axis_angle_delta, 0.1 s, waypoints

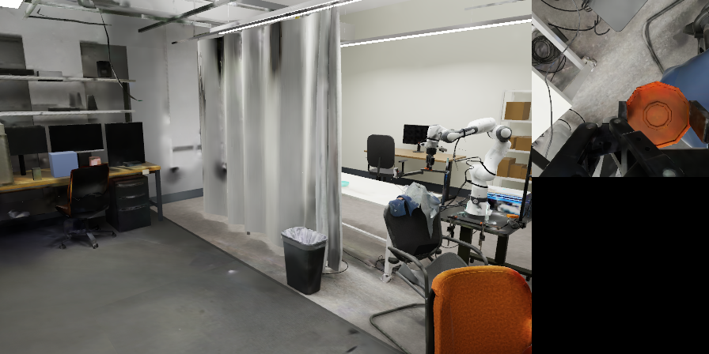R -258 298 404, -2 2 -100, -74 -68 0, 60. Camera -3102 -1090 967, 62 75 -22, 77 -64 0

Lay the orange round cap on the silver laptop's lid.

position: 10.1 9.6 1.8; rotation: 0.06 0.00 -1.00 20.5; gripper: 4.0
